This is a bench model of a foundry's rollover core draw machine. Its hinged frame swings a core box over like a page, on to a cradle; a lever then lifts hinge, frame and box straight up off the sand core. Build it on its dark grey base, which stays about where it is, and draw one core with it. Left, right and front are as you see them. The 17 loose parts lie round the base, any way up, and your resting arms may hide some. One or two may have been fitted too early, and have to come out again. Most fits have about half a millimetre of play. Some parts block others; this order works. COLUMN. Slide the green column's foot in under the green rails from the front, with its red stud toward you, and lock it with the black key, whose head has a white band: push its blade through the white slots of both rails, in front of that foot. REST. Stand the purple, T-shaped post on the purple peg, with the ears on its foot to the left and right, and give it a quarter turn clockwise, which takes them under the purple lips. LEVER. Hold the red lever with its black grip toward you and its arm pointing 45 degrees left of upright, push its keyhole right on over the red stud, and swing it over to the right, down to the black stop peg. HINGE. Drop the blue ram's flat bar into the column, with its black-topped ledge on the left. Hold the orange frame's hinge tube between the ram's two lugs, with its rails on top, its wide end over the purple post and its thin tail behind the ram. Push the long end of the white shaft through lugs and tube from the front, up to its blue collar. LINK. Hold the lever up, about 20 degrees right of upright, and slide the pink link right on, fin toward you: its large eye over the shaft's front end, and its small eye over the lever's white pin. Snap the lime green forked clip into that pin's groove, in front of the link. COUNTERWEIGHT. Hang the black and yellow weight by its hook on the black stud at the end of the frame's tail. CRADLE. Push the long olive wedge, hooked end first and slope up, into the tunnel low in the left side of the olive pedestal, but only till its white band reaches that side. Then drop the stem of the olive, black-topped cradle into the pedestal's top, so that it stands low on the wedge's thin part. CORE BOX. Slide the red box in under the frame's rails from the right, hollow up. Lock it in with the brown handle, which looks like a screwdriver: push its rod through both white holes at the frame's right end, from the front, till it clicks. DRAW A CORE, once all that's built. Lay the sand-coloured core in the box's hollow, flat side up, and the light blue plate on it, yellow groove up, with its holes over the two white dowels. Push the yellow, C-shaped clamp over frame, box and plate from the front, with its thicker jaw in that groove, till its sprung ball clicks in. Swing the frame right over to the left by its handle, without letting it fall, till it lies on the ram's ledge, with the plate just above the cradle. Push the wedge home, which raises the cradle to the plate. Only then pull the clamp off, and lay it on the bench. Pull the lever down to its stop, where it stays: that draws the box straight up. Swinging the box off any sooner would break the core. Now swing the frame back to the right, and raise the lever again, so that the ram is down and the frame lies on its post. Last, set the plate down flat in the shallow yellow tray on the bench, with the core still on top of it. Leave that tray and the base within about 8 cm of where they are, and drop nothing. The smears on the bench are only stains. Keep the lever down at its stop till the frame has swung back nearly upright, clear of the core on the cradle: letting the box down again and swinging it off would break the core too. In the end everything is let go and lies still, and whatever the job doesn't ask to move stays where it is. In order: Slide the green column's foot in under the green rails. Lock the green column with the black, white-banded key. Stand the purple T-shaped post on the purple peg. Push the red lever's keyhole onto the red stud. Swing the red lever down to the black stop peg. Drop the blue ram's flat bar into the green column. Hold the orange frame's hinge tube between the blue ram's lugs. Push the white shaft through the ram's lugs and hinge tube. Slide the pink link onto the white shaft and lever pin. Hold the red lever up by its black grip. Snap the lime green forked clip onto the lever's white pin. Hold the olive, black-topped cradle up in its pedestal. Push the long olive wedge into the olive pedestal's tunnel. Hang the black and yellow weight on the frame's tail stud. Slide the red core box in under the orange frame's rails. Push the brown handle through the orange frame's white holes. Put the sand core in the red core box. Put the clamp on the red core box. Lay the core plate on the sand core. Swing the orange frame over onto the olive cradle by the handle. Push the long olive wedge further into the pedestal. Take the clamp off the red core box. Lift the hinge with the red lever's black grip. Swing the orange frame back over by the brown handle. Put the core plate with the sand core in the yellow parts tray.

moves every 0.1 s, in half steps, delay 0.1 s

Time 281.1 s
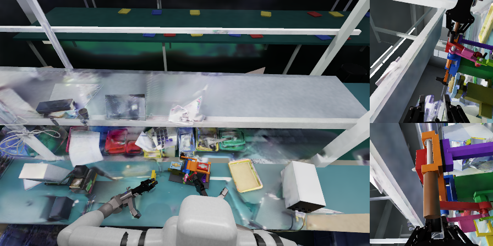C551 R515751351454489588483598504017e617744262 L456753347587472540533594494031e387712273

L504502498
L504502498
L504502498
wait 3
R500502500500500500517
R500500500500500500517
R500500500500500500514
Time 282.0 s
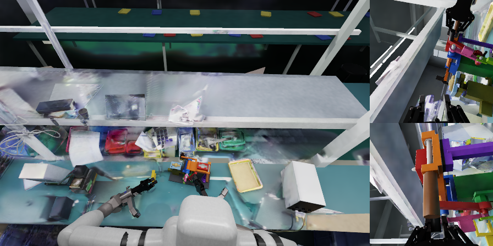C551 R514752351454490588483599503029e617744262 L457753347587472540533594493031e387712273

R502494502
R502496502
hold
hold
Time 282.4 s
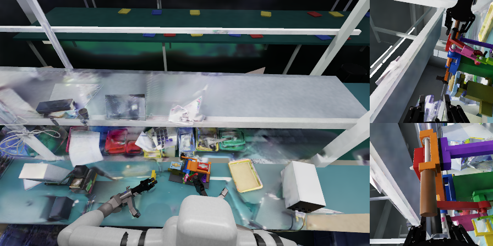C551 R514751351454489588483598503031e617743261 L457753347587472540533594493031e387712273

R511500483
R520502465
R526496442506490502500
R527486428514480505500
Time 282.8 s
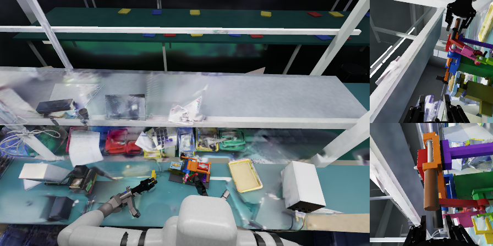C551 R518750345452486587482598505032e621739260 L457753347587472540533594493031e387712273

R521464432527468508505
R514456443533458508505
R505452464538456501509
R496448476542458495506
